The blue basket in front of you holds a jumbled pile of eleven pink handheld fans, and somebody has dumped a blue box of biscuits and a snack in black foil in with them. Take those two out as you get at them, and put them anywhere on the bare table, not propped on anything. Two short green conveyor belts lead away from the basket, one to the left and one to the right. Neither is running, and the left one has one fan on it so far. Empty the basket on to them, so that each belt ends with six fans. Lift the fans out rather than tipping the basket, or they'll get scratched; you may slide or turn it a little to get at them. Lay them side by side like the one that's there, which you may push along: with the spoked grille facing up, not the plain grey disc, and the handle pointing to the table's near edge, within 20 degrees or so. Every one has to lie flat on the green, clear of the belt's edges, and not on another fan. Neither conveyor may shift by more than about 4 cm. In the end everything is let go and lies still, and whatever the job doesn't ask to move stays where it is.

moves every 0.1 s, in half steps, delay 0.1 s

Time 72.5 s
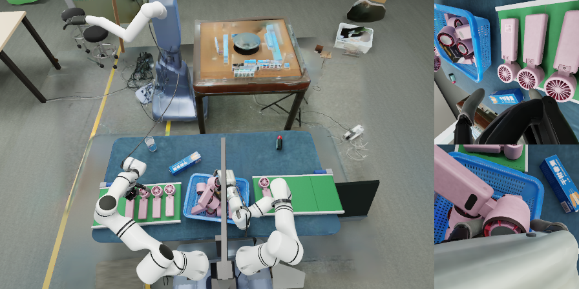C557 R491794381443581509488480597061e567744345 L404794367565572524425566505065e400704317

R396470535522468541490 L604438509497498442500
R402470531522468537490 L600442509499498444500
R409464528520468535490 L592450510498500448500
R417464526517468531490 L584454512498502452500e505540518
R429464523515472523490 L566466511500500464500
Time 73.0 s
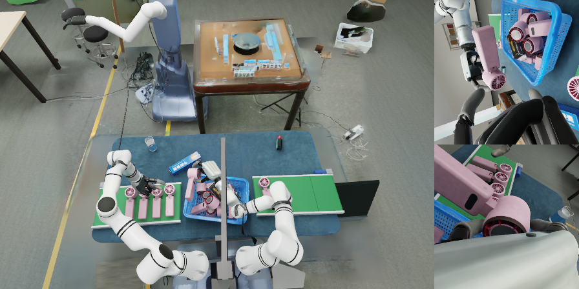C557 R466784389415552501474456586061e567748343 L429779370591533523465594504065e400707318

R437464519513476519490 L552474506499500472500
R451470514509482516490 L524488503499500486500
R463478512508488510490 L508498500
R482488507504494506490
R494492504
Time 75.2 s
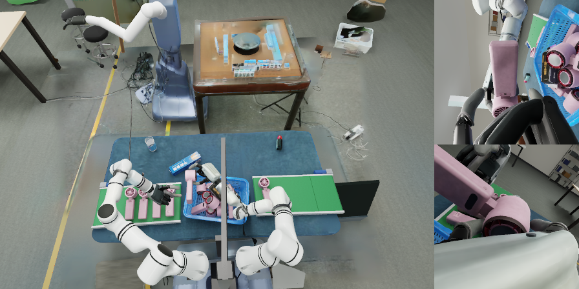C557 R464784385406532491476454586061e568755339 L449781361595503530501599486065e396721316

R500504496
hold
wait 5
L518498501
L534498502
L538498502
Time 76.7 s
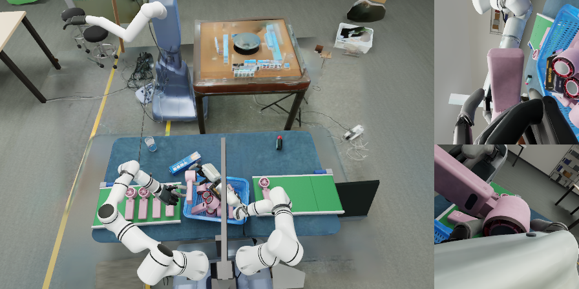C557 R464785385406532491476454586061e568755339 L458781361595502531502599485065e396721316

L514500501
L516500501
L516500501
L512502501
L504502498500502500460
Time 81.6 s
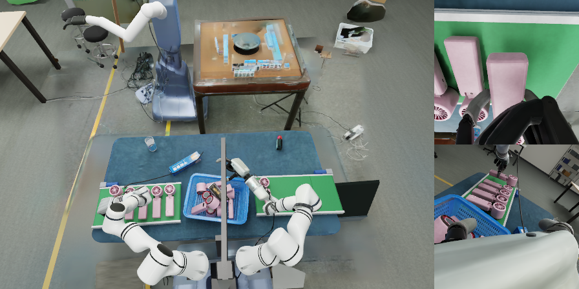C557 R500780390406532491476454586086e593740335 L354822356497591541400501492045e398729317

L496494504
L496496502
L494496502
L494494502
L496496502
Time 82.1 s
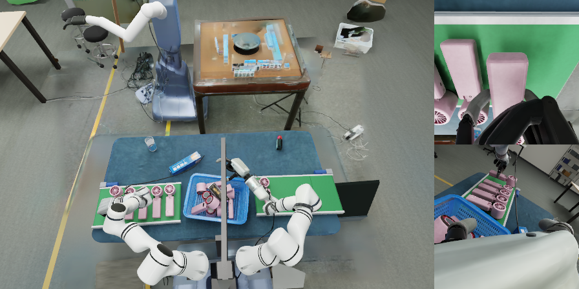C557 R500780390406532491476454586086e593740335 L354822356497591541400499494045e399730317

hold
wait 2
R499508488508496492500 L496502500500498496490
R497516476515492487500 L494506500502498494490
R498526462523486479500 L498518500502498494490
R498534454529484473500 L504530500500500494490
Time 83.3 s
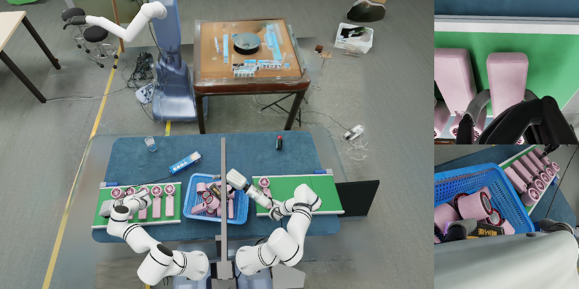C557 R499793372425566491441441555086e592740336 L353831356500591541400503493045e400736317

R500542448533478474500 L502504500500502498515
R500538456529478477500 L502502500500500500514
R500534458527480479500 L502502502500500500505
R501526470521484483500e502500498 L502488500
R501522474515488489500 L502472498
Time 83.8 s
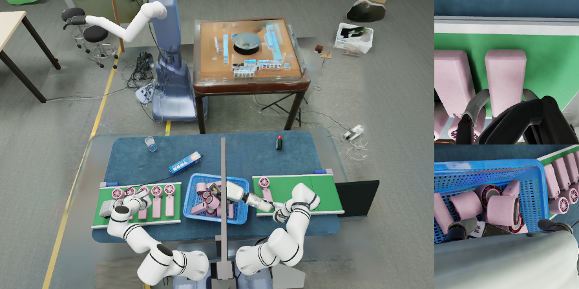C557 R499803360442582500421444526085e591739337 L353831356500591542400503493047e400736317

R502510492508496494500 L498458496
L500456496
L500460496
L500464498
L502480498
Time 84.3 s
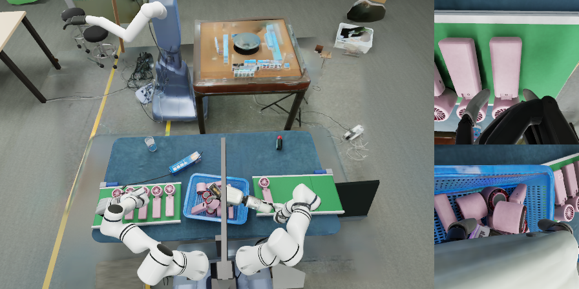C557 R499804358445584501418446520085e592740336 L353821356500591542400503494047e397728316

L502494498
L506502498
L504502500
hold
L504502500
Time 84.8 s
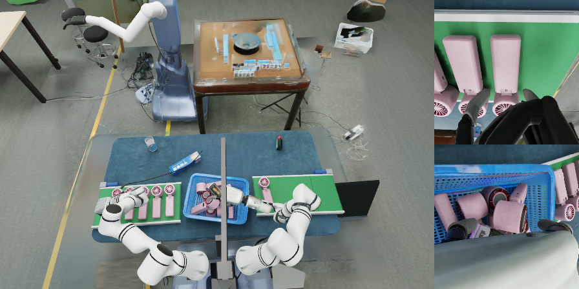C557 R500805358446584502418446521085e592740336 L353819356500591541400503494047e396726315

hold
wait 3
R488518505
R475536511
R472540509
R476536507
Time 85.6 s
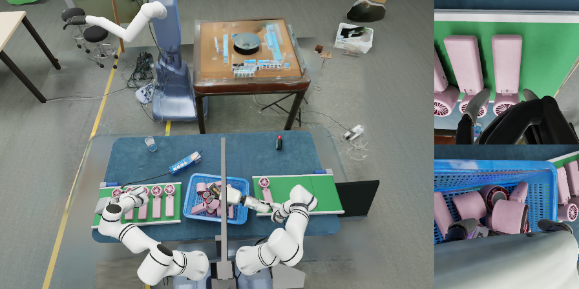C557 R497809359446584502418447521085e589744337 L353819356500591542400503493048e396726315

R480530507
R482526507
R484522505
R486520505
R492512504502500500460
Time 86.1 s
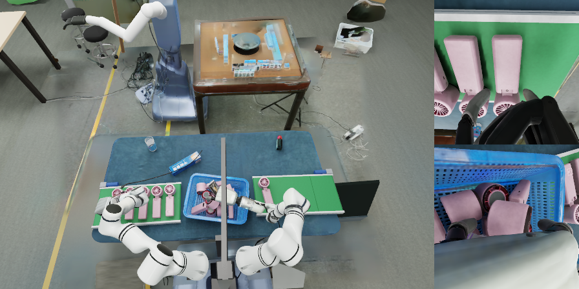C557 R492816361446584501418447521085e584750336 L353819356500591542400503493048e396726315

R496504502502500500460
R500500500500500500460
R500500498500500500460
R500502498500500500460
R500484498
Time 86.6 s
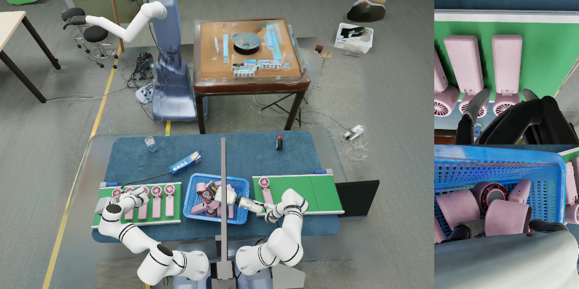C557 R492817362446584502418446521060e583751336 L353819356500591542400503493048e396726315

R500466498
R498446500
R498434504
R498438502
R500448502
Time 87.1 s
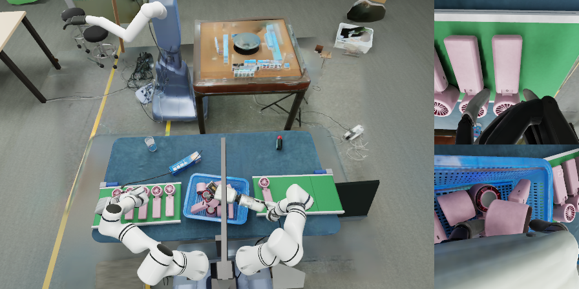C557 R492807361446584502418447521060e586744338 L353819356500591542400503493048e396726315

R500472500
R498486502
R498496502
R498494502
R500494502
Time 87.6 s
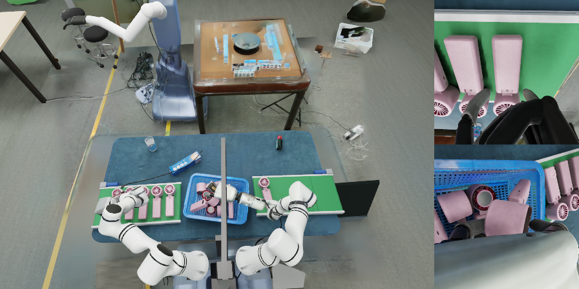C557 R492803361446584502418447521060e588739339 L353819356500591542400503493048e396726315

R498494502
R498496502
hold
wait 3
R506496506488502503490
R512492511478504507490
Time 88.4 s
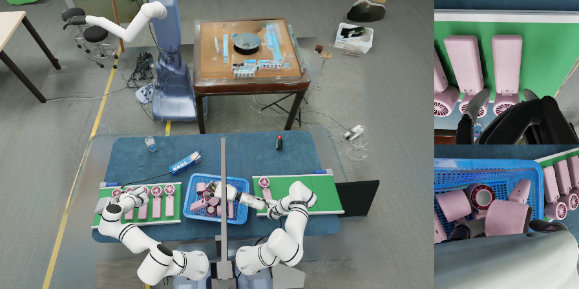C557 R492802361445584500418446522060e588738339 L353819356500591542400503493048e396726315

R519488521468510508490
R521488523457512510490
R521488525453512510490 L506494504502512502512
R519490525451512510490 L512488511502524506512
R515492523451514510490 L517478515504536510516
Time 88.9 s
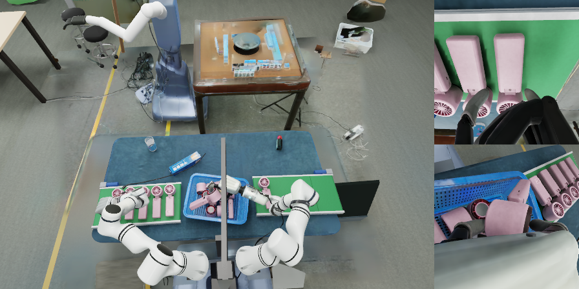C557 R495798366435572476427451548060e589735340 L354819357502591542400503499054e396725314

R511494521451514510490 L523472521506546510513
R507496516449512510490 L531468523505550512508
R505496518449514510490 L539466528507552512500
R503498518449516510490 L555466533509554512500
R501498516449516512490 L558464535511554515500
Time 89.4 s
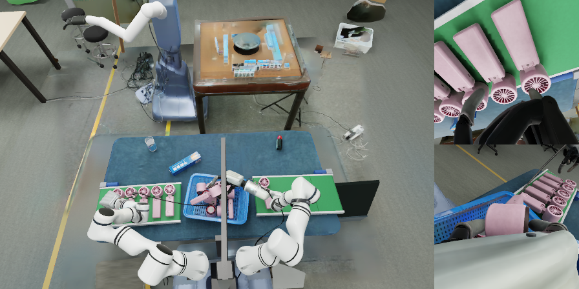C557 R497795371424548456440473575058e589730341 L364812363512589545408493539065e392719310

R497496516451516512490 L574464540515554515500
R497496520451518512490 L582462540517552515500
R495498520451520512490 L596464539517550517500
R493500520451520512490 L602464537519550519500
R489498520451522512490 L609462531519550521500
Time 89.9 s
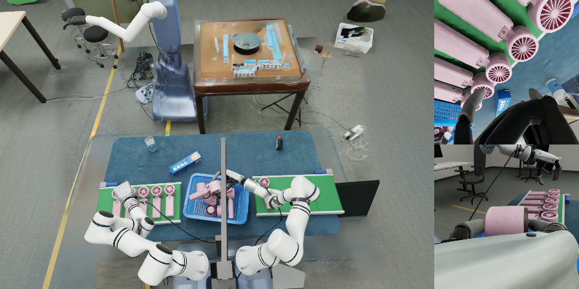C557 R496794376412516455455505589057e588728342 L384803373521585549438473573065e391721308

R489500520453524512490 L607460525521548523500
R485500517453524512490 L609458517521546523500
R483504515455524510490 L610458509521546523500
R481502513460522508490 L614458503523544523500
R481502511464522508490 L616460499523542523500
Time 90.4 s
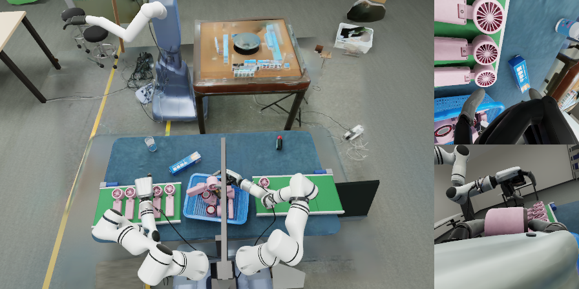C557 R492794381404491474473538588057e586726343 L412793377524581554480450584065e395730313

R484502507472516507490 L622462500525538519500e516548503
R488502503478512505490 L624464500525536517500e512548497
R492502500488506501490 L622470498522532511500
R496502498 L618474500522530511500
L608478503520524511500e526540507
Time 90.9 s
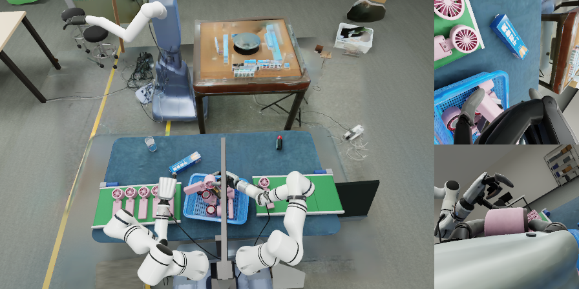C557 R489794383402483488481554582057e582723344 L442784377528573562516433572065e401741316

L600480503518520509500e520538499
L580484502514516505500
L564488501512514505500
L534494502506508502500
L512498499e496504494
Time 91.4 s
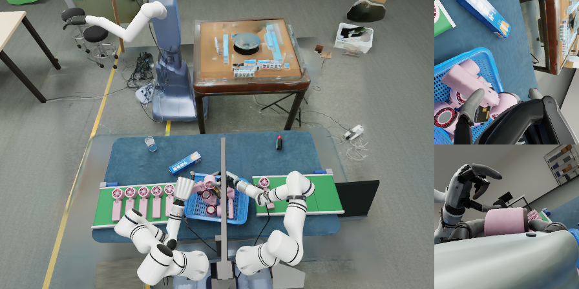C557 R489794383402483488481554582057e582723345 L462780378532567567531426560065e407748318

Le492502492
hold
hold
hold
R497488518498510506490
R492474534497518512490
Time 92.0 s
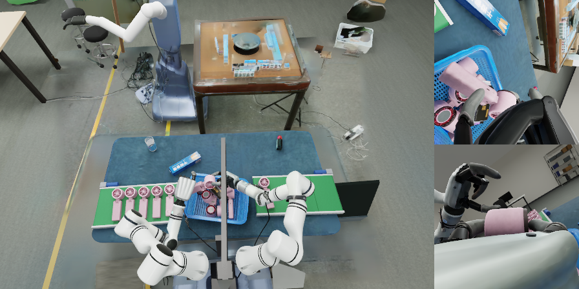C557 R490794383402483489482554582057e582723345 L462780378533567567531426559065e407749318

R484456551497528520490
R477450561495532524490
R479448563493532524490 L493492522502494492500e495508488
R479450559493530524490 L486484543505490482500e499514488
R484458547495526520490 L479480559507486474500
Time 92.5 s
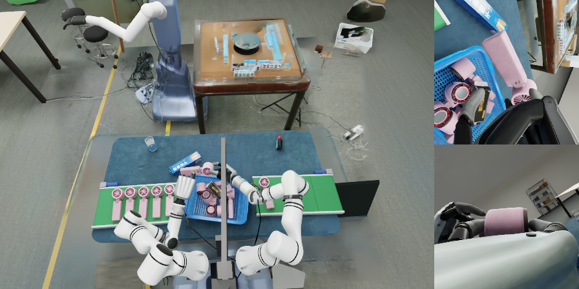C557 R487784398407467516494556583057e577725346 L462779381534565568527424559065e407750317

R486468535497520514490 L475478567507482470500
R491482518500510508490 L477480559505484474500
R496492506 L482484547505488478500
L491494526503494488500
L500500508
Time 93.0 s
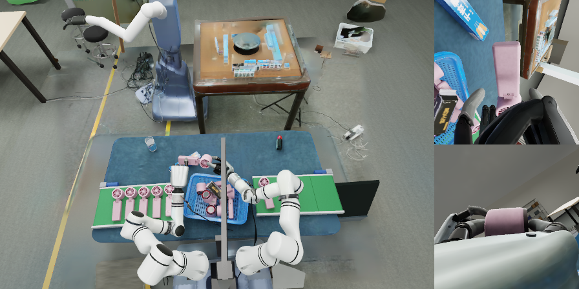C557 R485779404413459527499557582057e573726348 L456773394539553576503417556065e410753317

hold
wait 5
L503510514
L507518528
L508522532
L509518528
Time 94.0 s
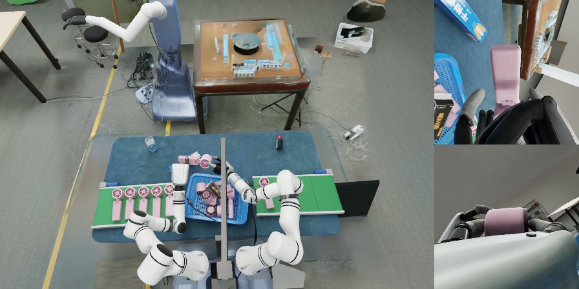C557 R485779404413459527498557582057e573726348 L457776399539552576502417556065e412754318

L507516522
L505512516
L503508512
L502506510
L502508510
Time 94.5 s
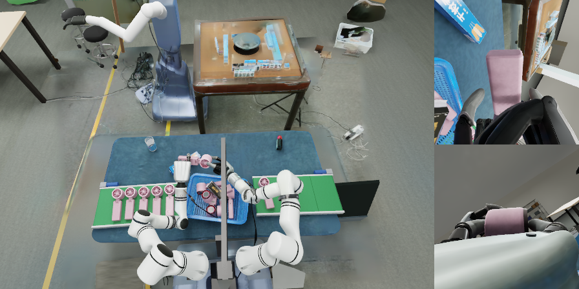C557 R485779404413459527498557582057e573726348 L458779403539552576502417556065e415756319

L501508512
L503508512
L502506510
L502504504500500500460
L500502500500500500460
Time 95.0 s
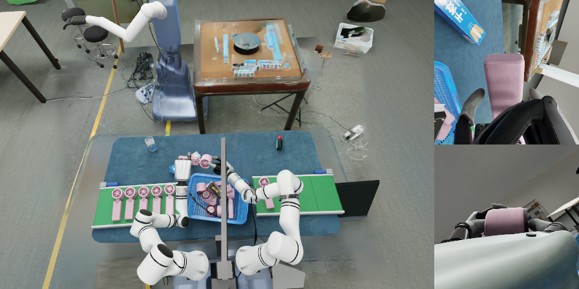C557 R485779404413459527498557582057e573726348 L459781406539552576502417556056e417757320

L500500500500500500460
L500498500500500500461
L500500500500500500461
L500500500500500500461
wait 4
R498500500500500498531
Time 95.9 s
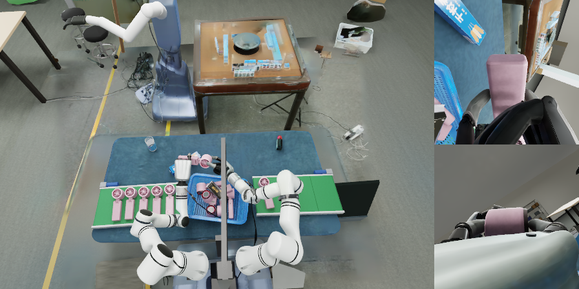C557 R485779404413459527498557582057e573726348 L459781406538553576502417556045e417757320

R498500500500500498531
R500500500500500500523
R502502500498500500507
hold
hold
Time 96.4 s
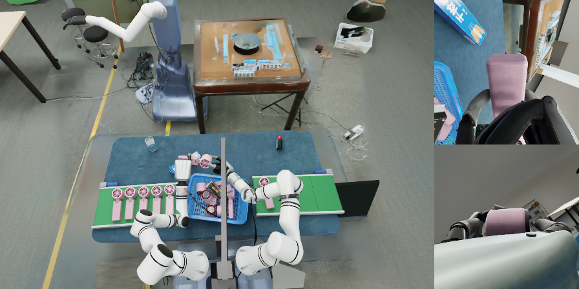C557 R485779404413459527499557582077e573726348 L459781406538553576502418557045e417757320

hold
R520506495
R542512492
R558522493492504500500
R556524493486508501500
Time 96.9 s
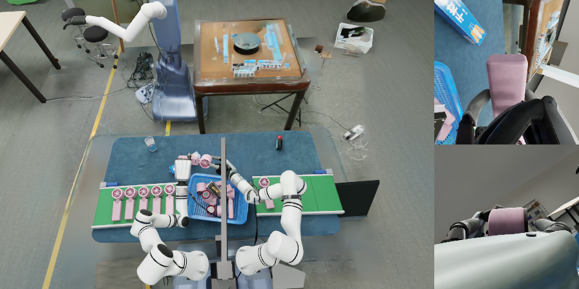C557 R490780403413459527499558582077e576725347 L459781406538553576502418557045e417757320

R534522492474514503500 L472506497496494496490
R516524493466520502500 L444512493492488492490
R497518488462522502500 L404522490489478487490
R493514488458526504500 L386528487485476485490
R493510486458526504496 L375534484481472483490
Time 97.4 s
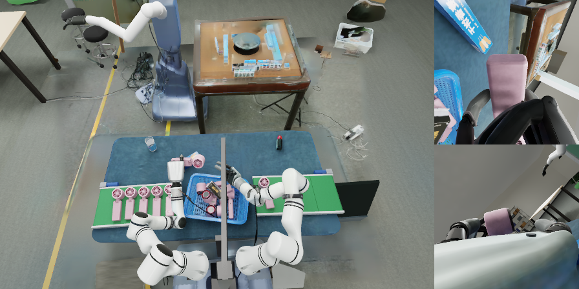C557 R496787401420469552510578562077e576718347 L446784404535555576490421561045e412756316

R493510482460524504500 L373538482481472483490
R495508480460524504500 L373546476479470483490
R495508476460524504500 L373550474477470483490
R499504476462524506495 L377552470477470481490
R501504474462524506495 L375552468477470481490
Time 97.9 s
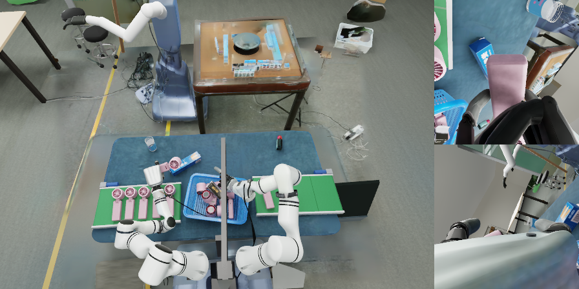C557 R496791395436492576517595525077e565704347 L415795399525564573463437568045e401752308

R505504472461526510494 L378548464477468481490
R507506470459528514500 L376544462477468483490
R509510468457528518500 L376536460481466485490
R507510470457530524500 L374530456483464485490
R509514472457532526500 L374522454483464485490
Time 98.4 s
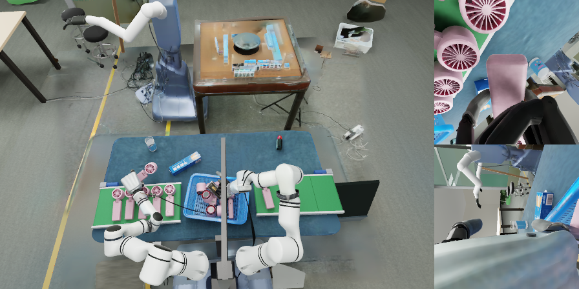C557 R498794386453517587508599485070e566697344 L383805390516573566435457563045e393746300

R507516472455532528500 L372516452485462485490
R503520472457534530500 L374510450485458485490
R501522472459534530500 L378510446485458483490
R495524472461532528500 L389512443487456481490
R491524474461536528500 L397518437485454479490
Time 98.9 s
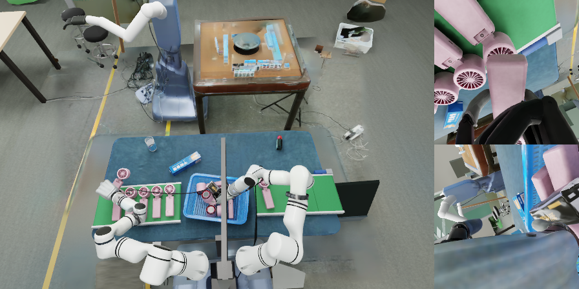C557 R499798378470541586476584452070e579708344 L351809377503581558412474540045e390739298

R487524473463534528500 L423530434483454477490
R485522475465534528500 L443536437483454477490
R485522477467532524500 L471548443483460477490
R483520479471530523500 L490554449485466477490
R487516485477524519500 L506560464489476481490
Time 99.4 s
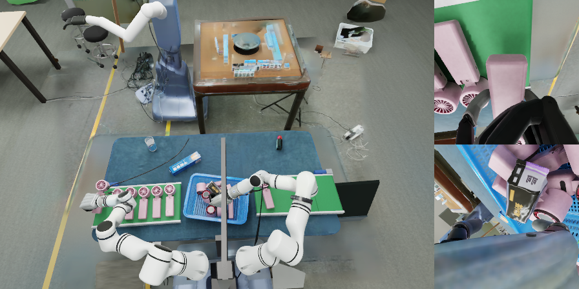C557 R496805371483562577443557441070e587721342 L334817360497590544400494505045e391738303

R489512487481518515500 L507558474493482486490
R494506494490510508500 L509556488496492492490
L506548498
L506536502
L502526504
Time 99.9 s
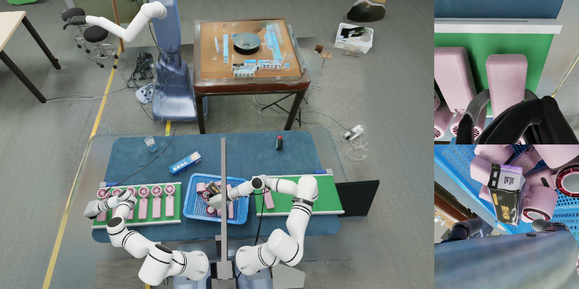C557 R494807369485568572433546442070e589728341 L335830355500592539400502494045e397745308

L500512504500500500522
L502504502500502498522
L500502502500502498518
L500502500500500500506
hold
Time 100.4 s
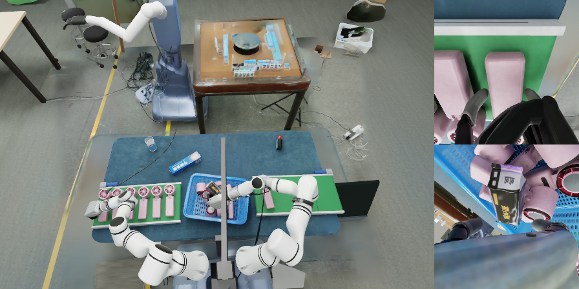C557 R494807369485568572433546442070e589728341 L334832355500592539400502494054e398746309

L504504500
hold
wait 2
L500486500
L500470500
L494456498
